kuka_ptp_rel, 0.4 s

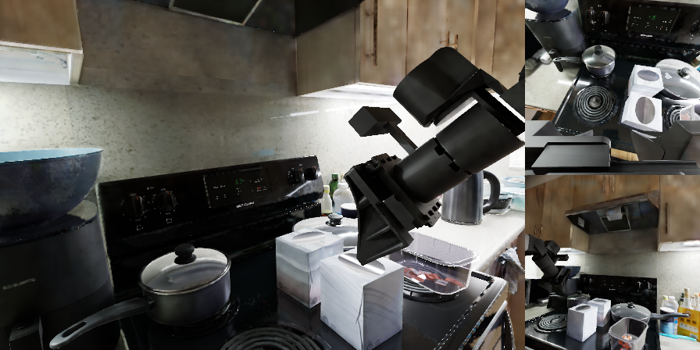R joints 0 72 72 -41 -1 -1, 340 2 212, 76 1 -66, 2 -100 1, 74. Camera 205 351 372, 70 -70 -15, -71 -70 -5

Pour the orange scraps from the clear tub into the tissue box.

PTP_REL {A1 -7.21, A2 -1.53, A3 -2.94, A4 1.74, A5 -4.92, A6 -2.81}
GRIP(49.0)
